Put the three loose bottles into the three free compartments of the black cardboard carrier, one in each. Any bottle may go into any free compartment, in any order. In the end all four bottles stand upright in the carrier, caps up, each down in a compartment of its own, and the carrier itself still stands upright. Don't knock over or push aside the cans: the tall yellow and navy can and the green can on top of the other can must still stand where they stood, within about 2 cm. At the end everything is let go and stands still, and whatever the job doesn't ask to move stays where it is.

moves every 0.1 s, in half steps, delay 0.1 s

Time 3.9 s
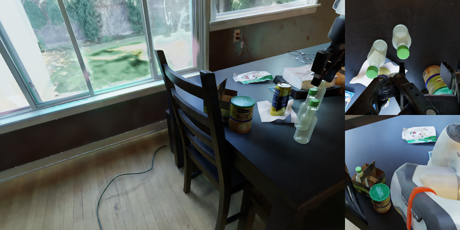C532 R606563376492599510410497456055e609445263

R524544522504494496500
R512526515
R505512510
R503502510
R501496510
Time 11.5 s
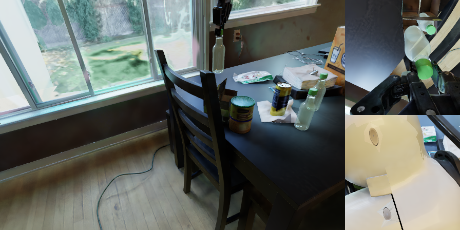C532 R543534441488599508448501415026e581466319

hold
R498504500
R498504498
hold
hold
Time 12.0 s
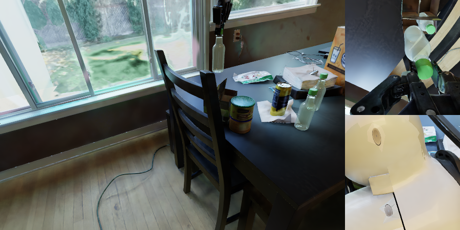C532 R543534441488599507448500415026e582467320

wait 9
R500508500
R500516500
R496538502
R494560505
R493578507
R491590507
R494588505
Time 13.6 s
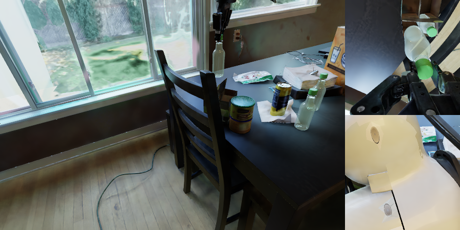C532 R543540441489599507447500415026e581467320

R498582502
R500562500
R500546500
R498528500
R496516500504496504490
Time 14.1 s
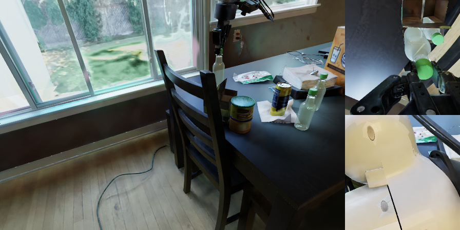C532 R544552441489599506446500416026e581469321

R494510503504496504490
R494508501502496504490
R494506499502496504490
R494506499
R496504498
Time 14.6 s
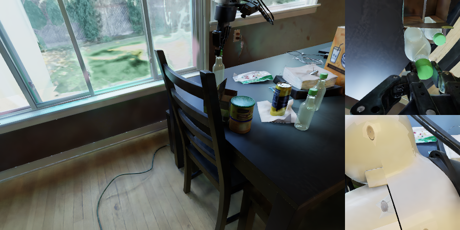C532 R544553442489599508446501416026e581469321

R496502496
R498504496
R500508496
R500520498
R500530498
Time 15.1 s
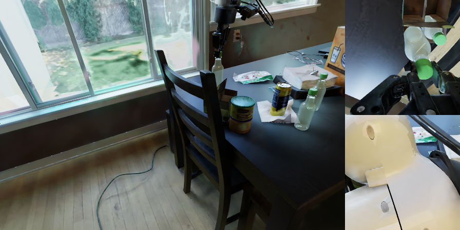C532 R543555441488599508448500415026e581468321

R500546500
R500560500
R500576504
R499584506
R499568508
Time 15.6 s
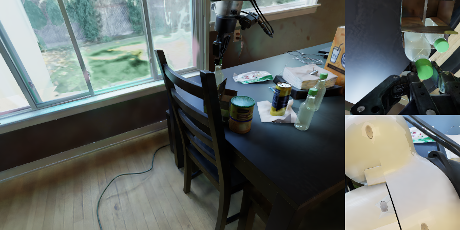C532 R543563440488599508448500415026e580469321

R497562510
R497552510
R497548510
R499540510
R499536510
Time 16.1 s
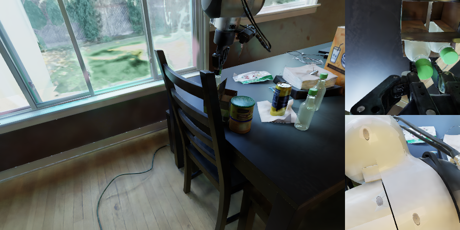C532 R543573440488599508448501415026e579472324

R499532510
R499530510
R499530510
R499524510
R499524510
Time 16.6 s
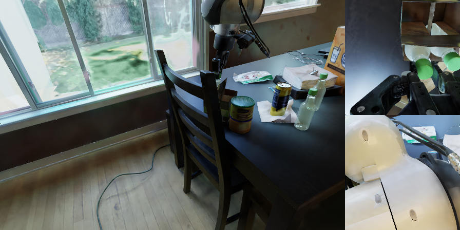C532 R543578440488599508448501415026e579473325

R499524510
R499522510
R499522510
R499518510
R499514510
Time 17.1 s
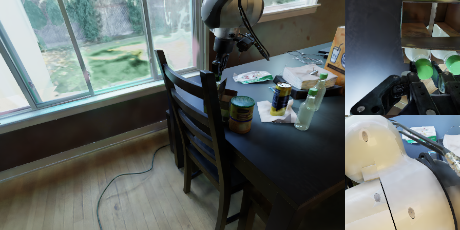C532 R543580440488599508448501415026e579474325

R499510510
R499510510
R499508510
R499506510
R497502510
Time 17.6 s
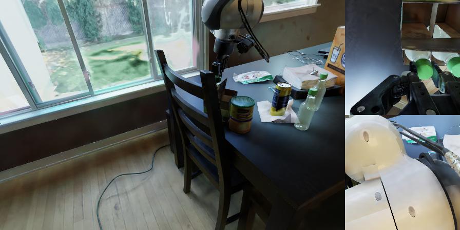C532 R544581440488599508447500415026e579474326

R497500508
R496498504
hold
hold
hold
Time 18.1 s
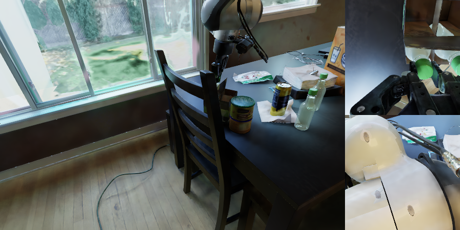C532 R543582442487599508448501415026e579475327

hold
R500498498498500498516
R500498498498500498516
R500498496498500498516
R501500494498500498508
R503492492
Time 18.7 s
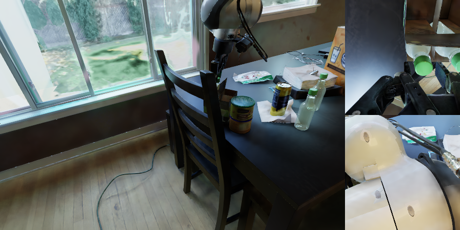C532 R543581442487599509448501415042e579475327

R503480492
R505442493
R509408493
R549396489500506498513
R589398483500512498514
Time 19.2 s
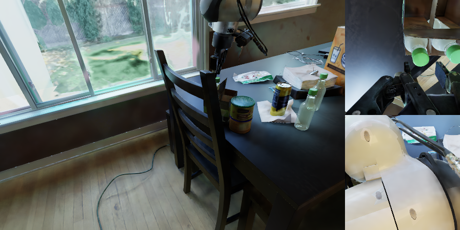C532 R542574442486599508448500414043e580474326

R632434477500518496511
R658468468498522496500
R667494460498524496500
R664504454498522496500
R658504454500520498500
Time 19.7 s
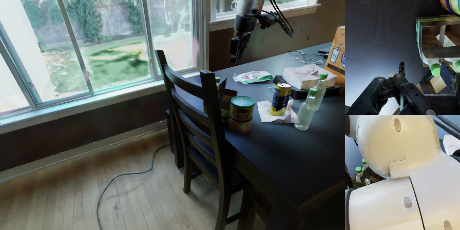C532 R565563442488599509439500421055e587467321

R655502457502520498500
R651500461502520500500
R651500463504522500500
R649500465504522502500
R648500467506522501500
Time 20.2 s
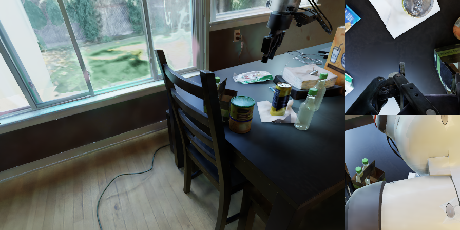C532 R595563437491599508428499430055e595463318

R648500467506520501500
R648500469506520501500
R646500470504520500500
R646500472504522500500
R640504472504520500500
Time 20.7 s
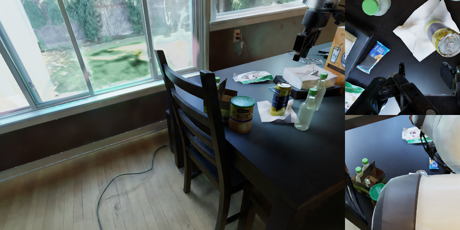C532 R625563434492599509419499441055e602461316

R636508475504520502500
R612524479504516502500
R593540485502514500500
R556546495502508498500
R530546503
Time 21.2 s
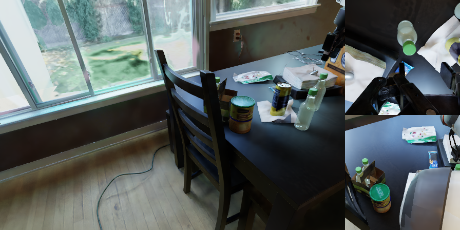C532 R647564429492599511413498451055e608462316

R513534509
R509520509
R507510509
R507504509
R507504509
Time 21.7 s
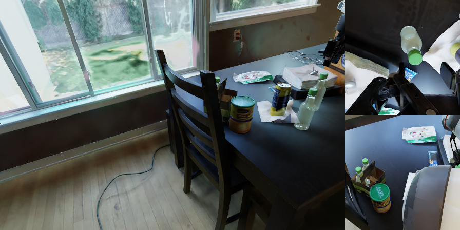C532 R649569429492599510412498452055e609463318

R507506507
R505506506
R502506502
R502506498
R500504496
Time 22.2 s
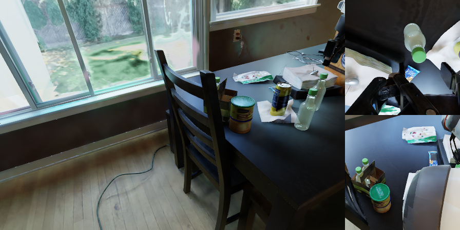C532 R650569430493599512412500452055e609464319

R499502494
R499500494
R498498496
R498496496
R498496496
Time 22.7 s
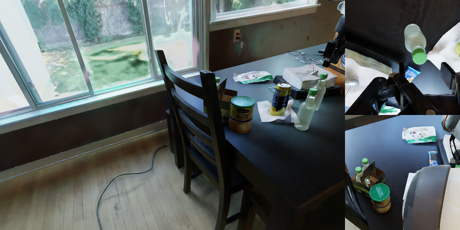C532 R650570430494599512412500452055e609464319

R498496496
R500496496
R500496498
R500496498
R498496498
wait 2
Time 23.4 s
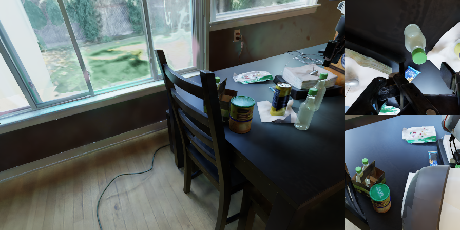C532 R650570430494599512412500452055e609464319

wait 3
R498512500
R498522502
R496540504
R497556508
R497562512
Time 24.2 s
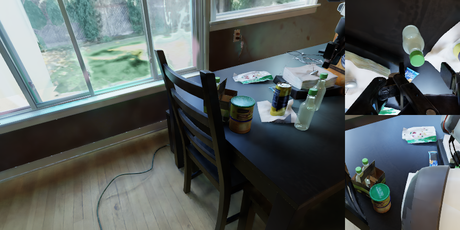C532 R650572429493599512412500452055e608464319

R498566516
R500556518
R502544518
R504532516
R504524516
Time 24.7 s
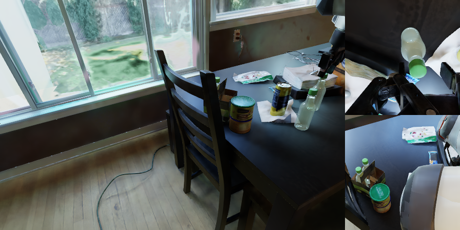C532 R648580429494599512412500452055e608466322

R506516516
R505514514
R505512514
R505512514
R505512514502500502460
R505512514502500502460
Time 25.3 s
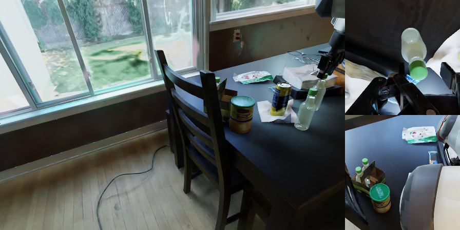C532 R648582429494599512412500452054e608467323

R505510512500500502460
R505508512500500500460
R505502510500500500469
R501502508500500500475
R500502504500500500475
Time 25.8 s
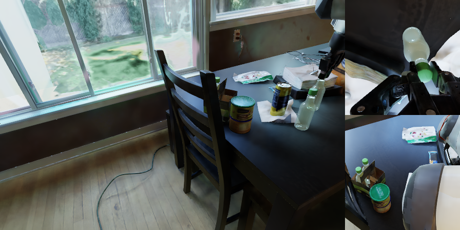C532 R649583431493599513412500452025e609468323

R500502502498500500475
hold
hold
R498502496
R497502494
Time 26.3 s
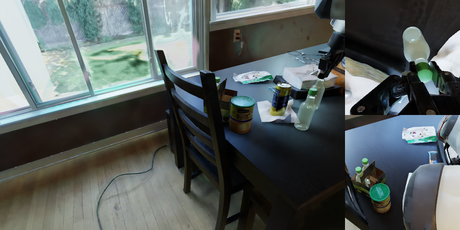C532 R649583432493599513412500452025e609468324

R497488494
R497476494
R499440494
R499404494
R501362494
R503332488
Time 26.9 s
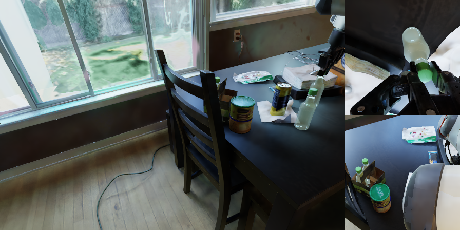C532 R649578433493599512413499451025e609468323

R498316482
R494314478
R472324477498500498490
R454336478498496498490
R418366482498490496490
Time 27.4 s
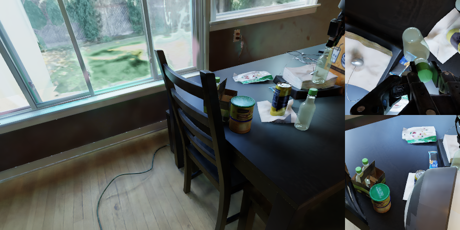C532 R648549434492599513413499450025e609461315

R388392483498486496490
R364430485498482496490
R352456484498482496490
R351474480498480496490
R353484476498480496490
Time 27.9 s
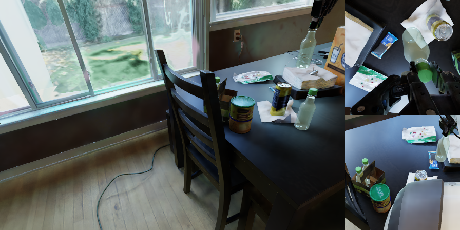C532 R625534435490599512420500440025e604457310

R355486472498480496490
R357484472498480496490
R359482474500480496490
R359482476500480496490
R361482475500480496490
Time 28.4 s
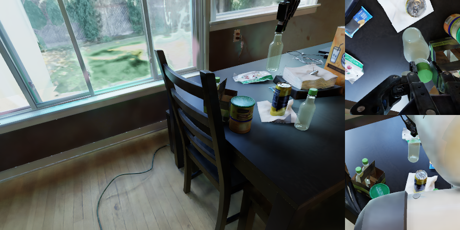C532 R595535436488599509431499428025e598457310

R361480479502480496490
R366480483502480496490
R370480491502480496490
R391482495502484496490
R407484499501488494490
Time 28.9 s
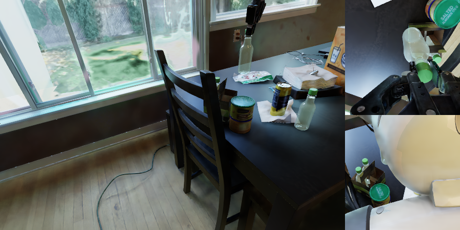C532 R567535433486599507443498418025e592457309

R440486500501492494490
R462486502499496494490
R484484500
R498482498499502494490
R504482498499502494490
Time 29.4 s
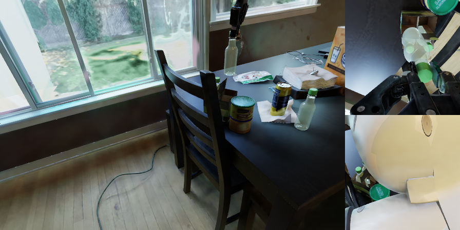C532 R555535434485599507449498414025e589459312

R506482495499502494490
R505482493499502494490
R505482493501502494490
R503484494
R501488494
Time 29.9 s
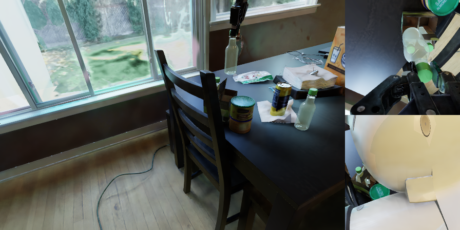C532 R556534434487599507449499414025e589459312

R501492492
R503494492
R505496493
R503498494
R503502494
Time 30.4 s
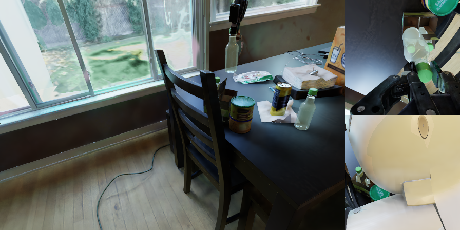C532 R556533434488599507448500415025e589459311

R501504494
R500504496
R500504496
hold
hold
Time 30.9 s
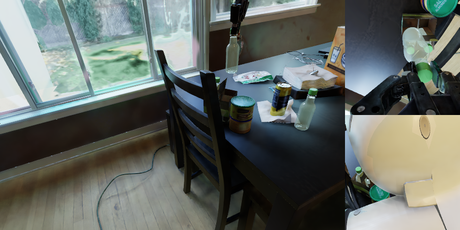C532 R556533433488599507448500415025e589459311

hold
R498500504
R499500506
R499500506
R499500506
R499500506
R498500504
R498502504
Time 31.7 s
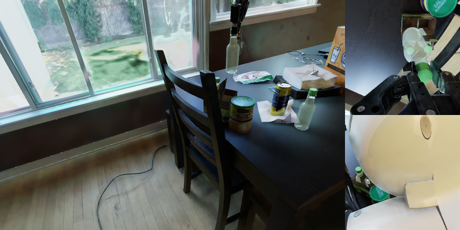C532 R556533433488599507448500415025e589458311

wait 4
R500512500
R500520500498500502490
R502542498
R502560498498502504490
R502574498
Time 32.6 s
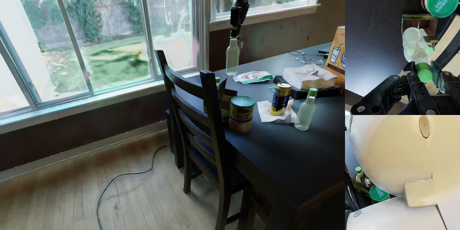C532 R556536433488599507448500415025e589458311

R500582498499502506490
R498578500499500506490
R496574500499500506490
R494554503
R494540503
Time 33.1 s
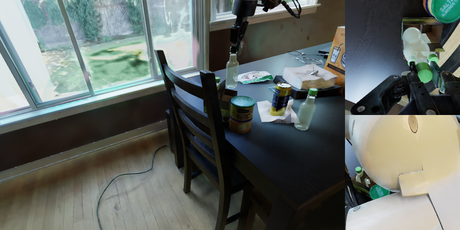C532 R557550433488599507447500415025e588460312

R494520503
R492508503
R492500501
R492498501
R492500501
R492500501
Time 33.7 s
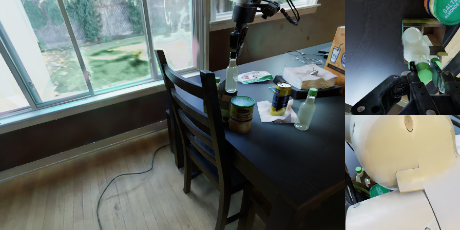C532 R557554433488599507447500415025e588460313

R494500501
hold
R500506502
R500512502
R500524502
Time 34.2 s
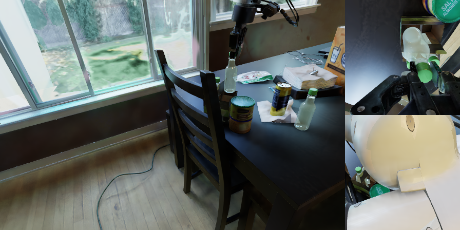C532 R556554433486599507447498415025e588460313

R500534502
R498552502
R498564502
R498576502
R500582502
